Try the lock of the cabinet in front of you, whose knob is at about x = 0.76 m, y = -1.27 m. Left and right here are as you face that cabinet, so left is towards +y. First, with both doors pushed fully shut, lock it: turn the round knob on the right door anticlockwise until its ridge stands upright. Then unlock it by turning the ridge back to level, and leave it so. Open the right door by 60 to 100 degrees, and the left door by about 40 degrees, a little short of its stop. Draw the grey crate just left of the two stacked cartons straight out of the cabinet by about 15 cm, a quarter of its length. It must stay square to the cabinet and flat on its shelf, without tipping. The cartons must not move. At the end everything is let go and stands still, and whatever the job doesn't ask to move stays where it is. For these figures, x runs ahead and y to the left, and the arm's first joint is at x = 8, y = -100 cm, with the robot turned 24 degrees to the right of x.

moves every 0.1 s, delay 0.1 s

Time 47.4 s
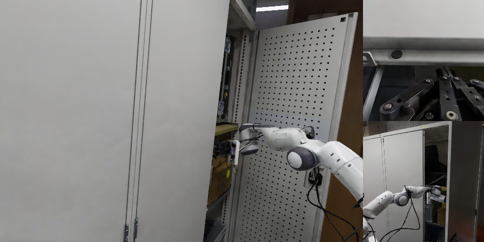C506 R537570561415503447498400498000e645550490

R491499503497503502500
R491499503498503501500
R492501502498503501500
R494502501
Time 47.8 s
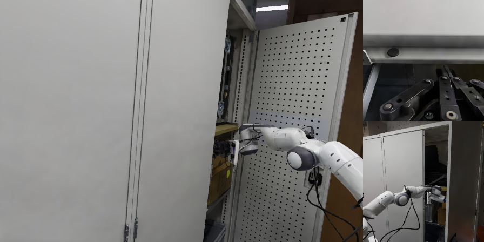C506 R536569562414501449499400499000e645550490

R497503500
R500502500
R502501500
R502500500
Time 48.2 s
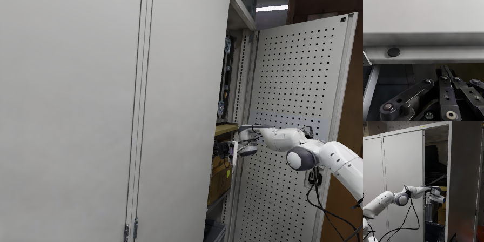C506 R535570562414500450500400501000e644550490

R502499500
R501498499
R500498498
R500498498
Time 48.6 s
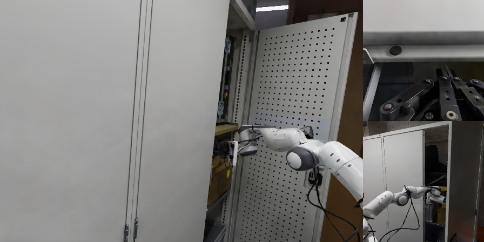C506 R535570562413500450499400501000e644550490

R500498498
R501498499
hold
hold
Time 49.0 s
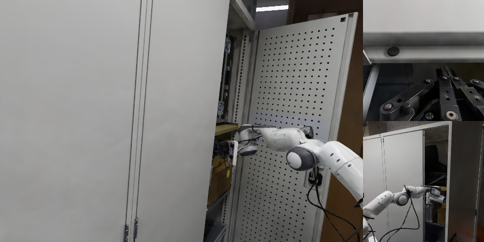C506 R535569562413500450499400500000e644549489

hold
hold
hold
hold
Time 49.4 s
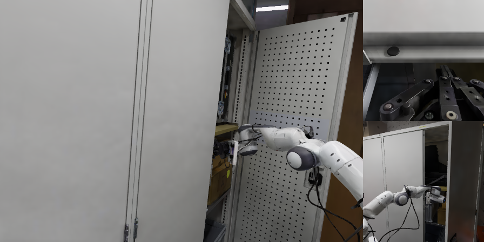C506 R535569562413500450500400500000e644549489

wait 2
R504500495
R508500492
R512500488
R515500486
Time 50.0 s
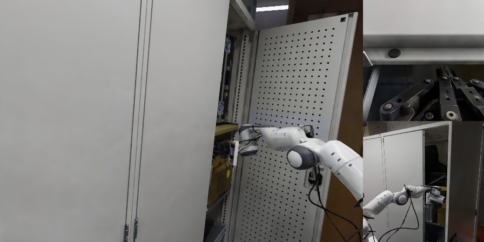C506 R536569561413500450500400500000e644547489

R520501483
R525501480
R533502476
R540502470
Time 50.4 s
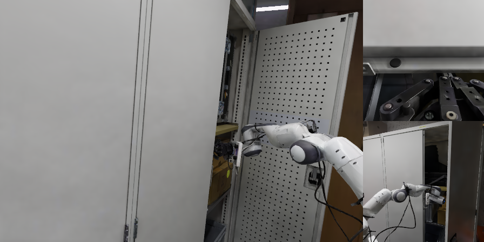C506 R542569558413499451501400500000e646539485

R535502473
R536502470
R537502468
R538502467
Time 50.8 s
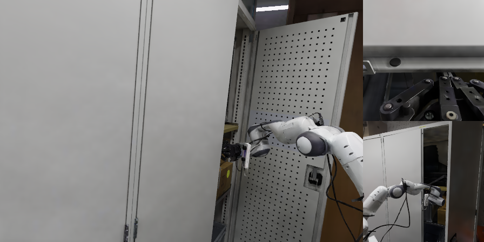C506 R551569553413499450501400500000e650531481

R540502464500500498500
R540501462
R539501462500501498500
R538500461501502498500
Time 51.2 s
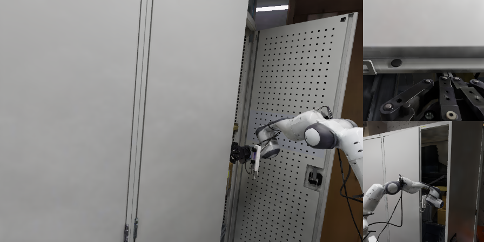C506 R564569544413499451501400501000e655520474

R538500460
R536500460501502498500
R535500459
R535500459501502498500
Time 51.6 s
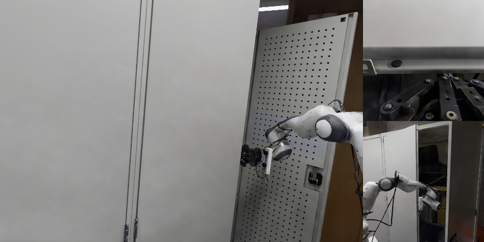C506 R575569534411499454501400501000e661512466

R533500460501502498500
R533499460501503498500
R532499460501503497500
R530500462502503497500
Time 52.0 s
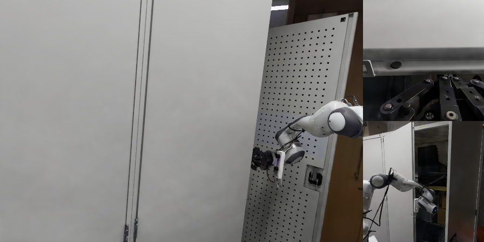C506 R586569523410497456502400502000e668505457

R529500461502503497500
R528499461502503497500
R528499462502503497500
R528499462503503497500
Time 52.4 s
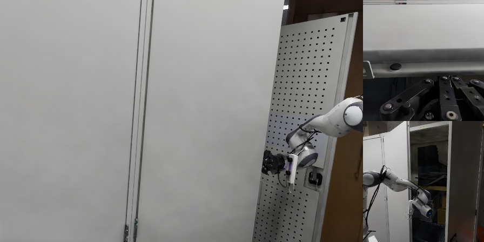C506 R593569512409497458502400502000e675501448

R528499462503504496500
R528499464503504496500
R528498463503504497500
R527497464503504497500
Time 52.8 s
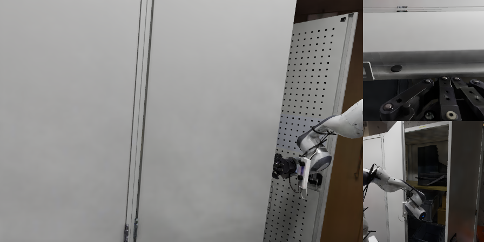C506 R602570499408497461502400502000e684498435

R524497467503503497500
R517497478503502496500
R514497484503502496500
R511497488502502496500
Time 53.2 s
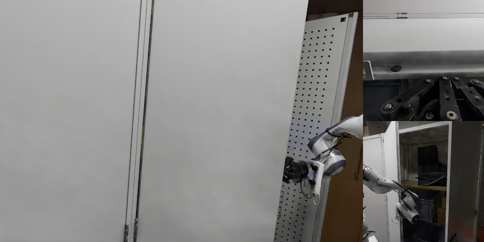C506 R607570489407497463503400502000e691497424

R510497491502502496500
R509497492502501496500
R508498494501501496500
R506498499501500496500
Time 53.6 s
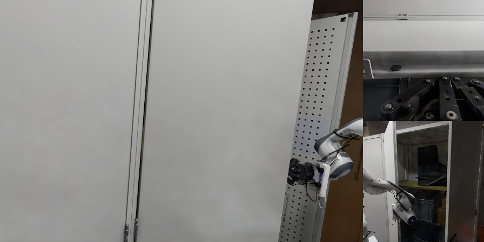C506 R610569484406496465504400501000e695498417

R506498500501500495500
R505498501501500495500
R506498500501500495500
R506498499501501495500
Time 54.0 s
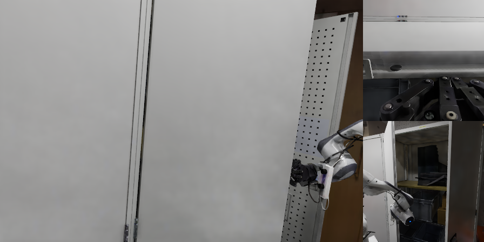C506 R611569481406496465504400501000e697498414

R506498501501500495500
R504498503501500495500
R503498506500500495500
R502498508500500495500
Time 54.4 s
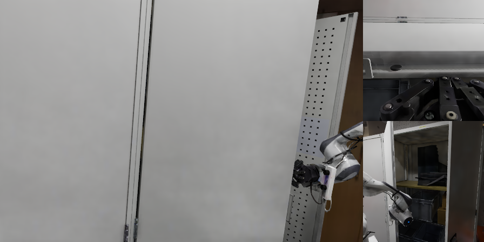C506 R612569479406496466504400500000e698499411

R502498509500500495500
R502498509500500495500
R502498509501500495500
R502497509501500496500
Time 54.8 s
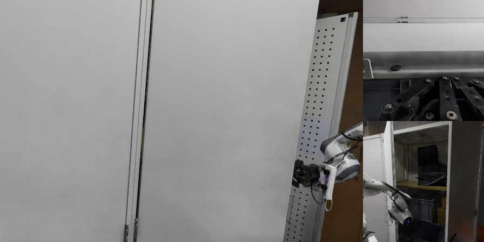C506 R612569479406497466502400501000e698499410

R502498508
R502499506
R501501503
R501502501
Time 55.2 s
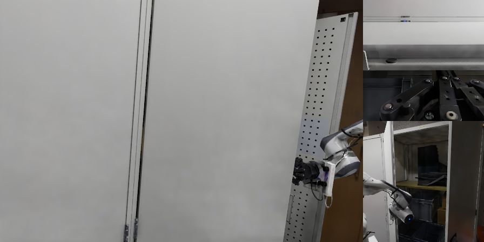C506 R612568481406501466499400500000e698499409

R500503500
R500503500
R500502500
R500502500
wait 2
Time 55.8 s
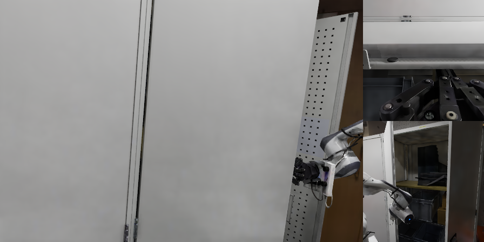C506 R612569482406501466499400500000e698499410

hold
hold
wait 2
R499498501502500501500e501500501
R497495505503501502500e504501501
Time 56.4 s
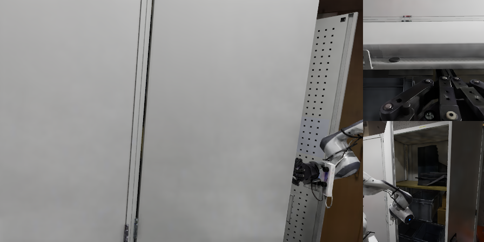C506 R612569482406501466499400500000e698499410

R494490511506503504500e509502501
R490483519509505505500e516503502
R485475528512508508500e524506503
R482467534514510510500e532508504
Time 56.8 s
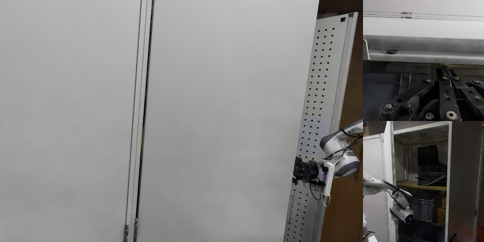C506 R611567485405501468502400493000e700500411

R480460539514512512500e539511506
R480455542514514514500e545514510
R480453545512515515500e549517516
R481454547510516516500e552519523
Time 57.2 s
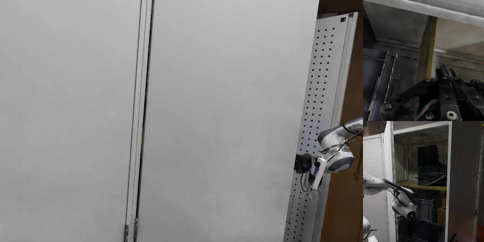C506 R606559496403496478509403479000e707501414

R482459549507516515500e552522532
R482468550503517515500e551525541
R480479550499516513500e547527550
R478493549495516511500e542530559
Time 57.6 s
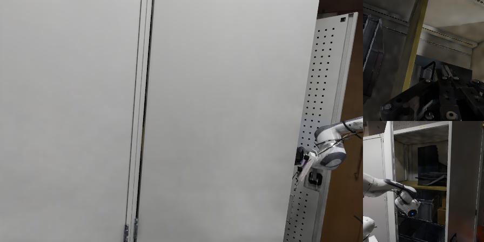C506 R601549511401485493517407468000e719506423

R474508546491514508500e536532566
R470524541487512505500e528534571
R466539535484510502500e520536574
R462553527483508499500e512536575
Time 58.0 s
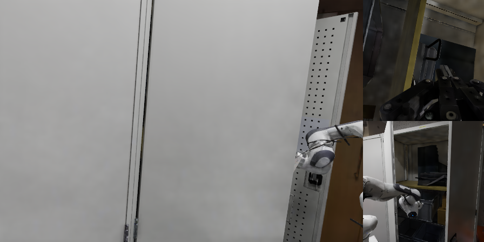C506 R594552524402480508517406471000e727513439

R460562518482506496500e504537573
R459568509482504494500e498536569
R461570501483503492500e493535563
R464567495484501492500e491533556
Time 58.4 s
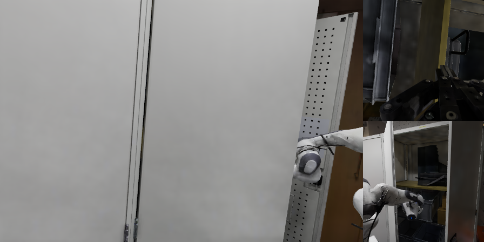C506 R582572529402489517508401486000e726521459

R469561491486500492500e490530548
R475550491488500493500e491526539
R482536493491500495500e494521529
R488522496493501498500e498517520
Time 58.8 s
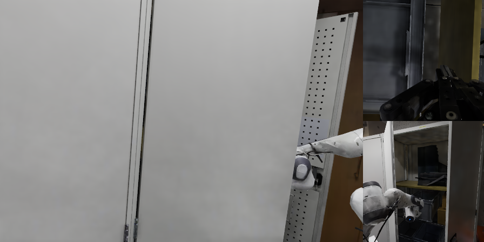C506 R575586526401498516501400495000e724525469

R493513499495501499500
R495510500496501500500
R495509500496501500500
R495509499496501500500
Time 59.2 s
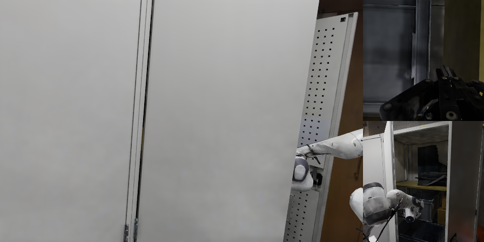C506 R574588526401500516500400497000e723527471

R495509498496501500500
R495507498
R496504499
R498502500
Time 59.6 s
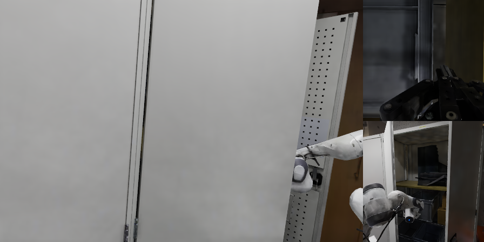C506 R573590525401501517500400500000e723529473

hold
hold
hold
hold
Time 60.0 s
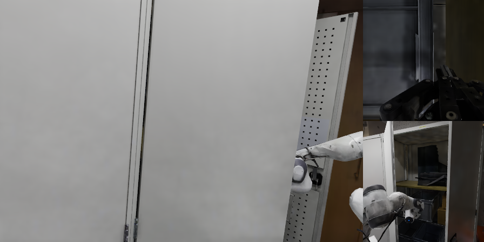C506 R573591526402500517500400501000e723530474

hold
hold
R496500501501500499534
R491500503501500499534
R482500506501500499531
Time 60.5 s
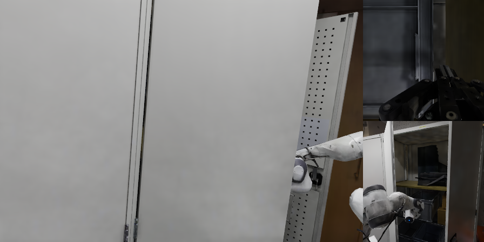C506 R573590526402500518500400501006e723530474

R474501508500499499523
R465502512500499499514
R459502515500499499505
R454502518
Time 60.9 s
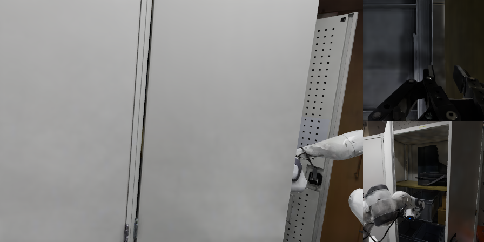C506 R565590528401499517501400501034e716531479

R452502519
R465501515
R466501516
R467500517
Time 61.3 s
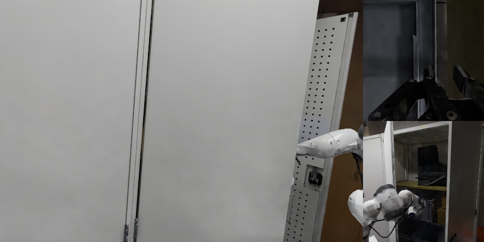C506 R552591532401500516500400501033e706532486

R467500519
R466499517
R470499515
R475499514
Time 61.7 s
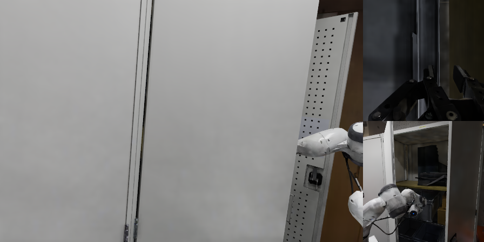C506 R543591535401501516500400501033e698534489

R479499515
R482499515
R487498513
R488498512
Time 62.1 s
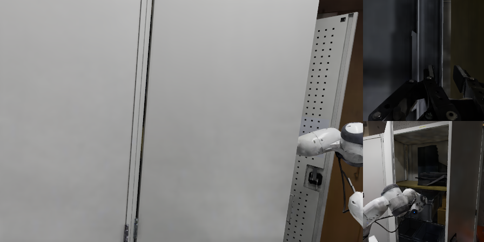C506 R538591538401501517499400500033e692535491

R489498510
R489498510
R491497508
R490497508
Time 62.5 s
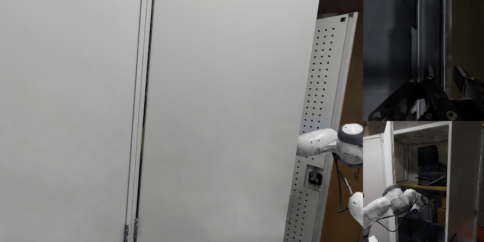C506 R536591540401501517499400500033e690536492

R490497508
R490497509
R491497507
R493497506
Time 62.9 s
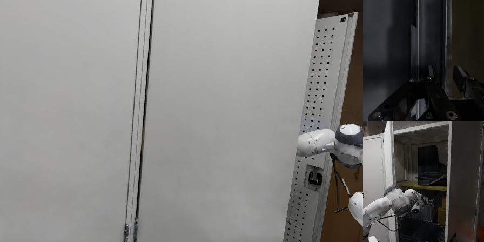C506 R533591541402501517499400500033e688537493

R496497504
R497497504
R498496504
R498496504
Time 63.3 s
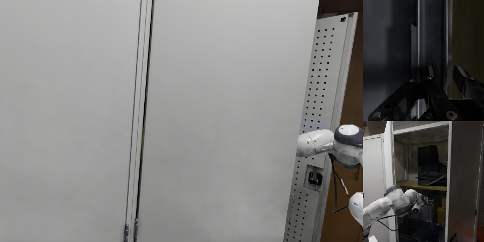C506 R533592542402501518499400500033e687538493

R498497502
R498498501
hold
hold
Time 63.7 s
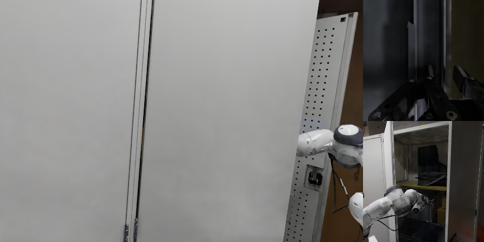C506 R532591543402500517500400501033e687538493

hold
hold
hold
R501500499500500500466
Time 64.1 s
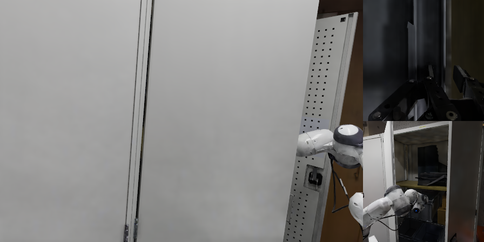C506 R532591543401500517500400501033e687538494

R501500499500500500466
R501500499500500500470
R501500499500500500478
R500499499500500500488
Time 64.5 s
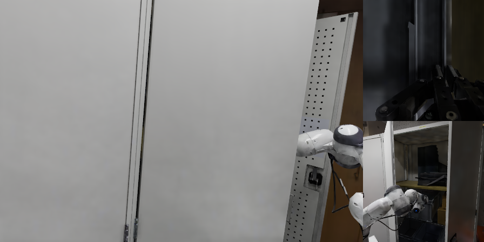C506 R532591543401500517500400501004e687538493

R501501499500500500495
R501501499500500500495
R501501499500500500495
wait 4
R504501497
R508501495
R512501492
R516501490
R520501488
R522501486
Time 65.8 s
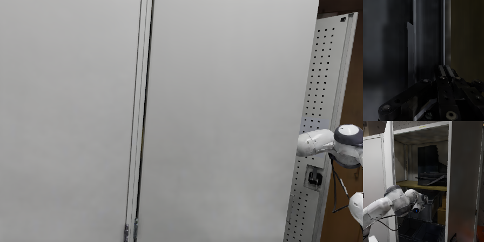C506 R533591542401500517500400501004e688538493

R523501486
R523501485
R523501485
R523500485
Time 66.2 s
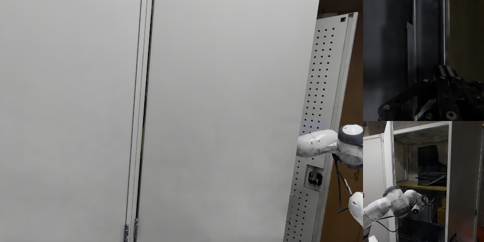C506 R537591540401499517501400501004e692537492

R523501485
R523501485
R522501485
R522501485
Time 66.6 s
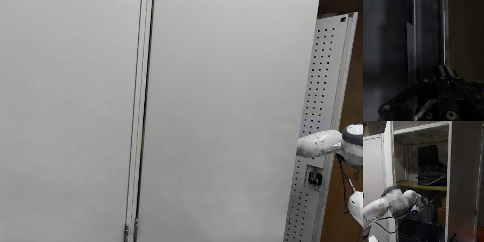C506 R541591538401499517501400501004e696537491

R522501484
R522501484
R523501484
R522500484
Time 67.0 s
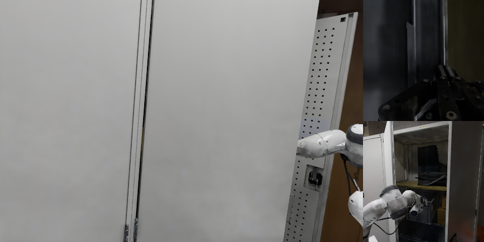C506 R545591536401499516501400501004e700535490

R522500484
R522500485
R522500485
R521500485
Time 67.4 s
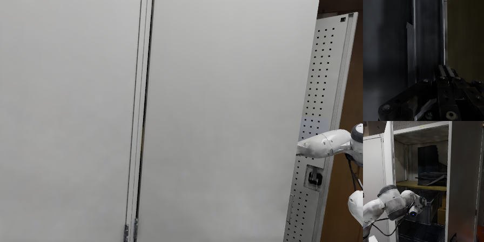C506 R549591533401499516501400502004e704534488

R521500485
R521500485
R521500485
R521500485
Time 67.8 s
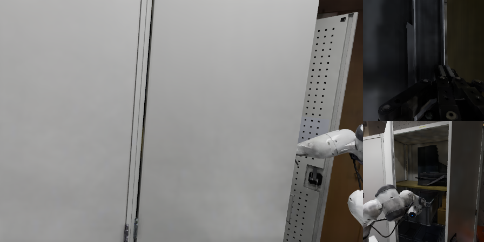C506 R553591531401499516501400502004e707533486

R521500485
R521500485
R521500486
R521500486
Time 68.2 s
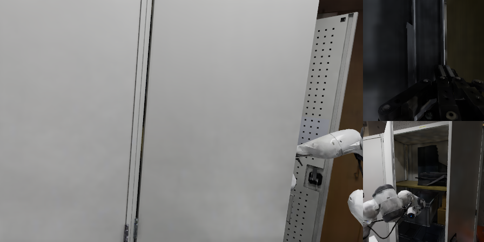C506 R557591529401500517501400502004e711532483

R520500486
R519500487
R517499488
R516499488
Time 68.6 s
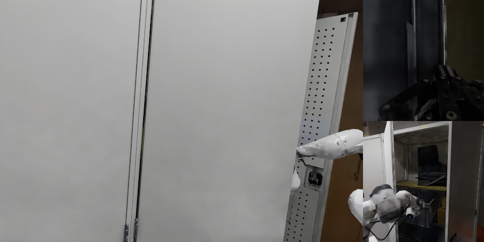C506 R561591526401500517500400502004e714531481

R516499489
R515499489
R513499490
R510499492
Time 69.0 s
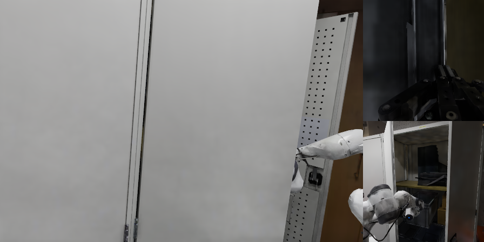C506 R563591525401500517500400502004e716531480

R508499493
R507499494
R507499494
R507499494
R506499494
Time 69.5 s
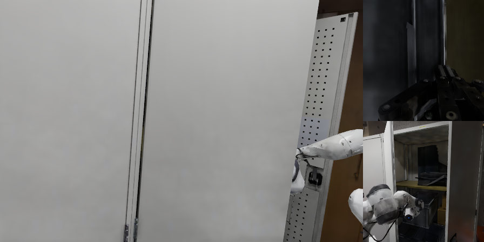C506 R564591525401500517500400502004e717531479

R504499495
R502499497
R501499498
R500499498
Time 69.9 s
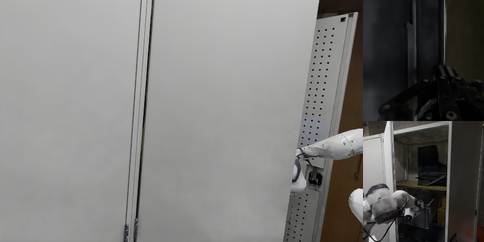C506 R565591524401500517500400501004e717530477

hold
hold
hold
hold
